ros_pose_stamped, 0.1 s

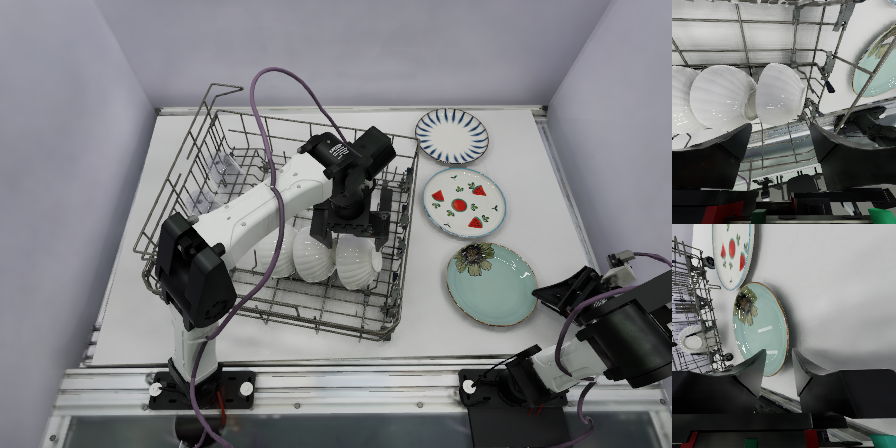R 176 -402 48, 72 36 -60, -20 -71 -68, 41. L 247 7 167, 12 -17 -98, -16 -98 15, 88. Camera -111 44 856, 50 0 -87, -1 -100 0
right_pose: {position: {x: 0.1759, y: -0.4024, z: 0.0482}, orientation: {x: -0.862, y: 0.235, z: -0.334, w: 0.302}}
right_gripper: {position: 0.0415}
left_pose: {position: {x: 0.2471, y: 0.0067, z: 0.1665}, orientation: {x: 0.992, y: -0.073, z: 0.068, w: 0.081}}
left_gripper: {position: 0.0877}

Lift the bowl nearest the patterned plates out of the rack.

right_pose: {position: {x: 0.1758, y: -0.3987, z: 0.0478}, orientation: {x: -0.859, y: 0.237, z: -0.333, w: 0.308}}
right_gripper: {position: 0.0416}
left_pose: {position: {x: 0.2471, y: 0.0067, z: 0.1668}, orientation: {x: 0.992, y: -0.073, z: 0.069, w: 0.081}}
left_gripper: {position: 0.0883}
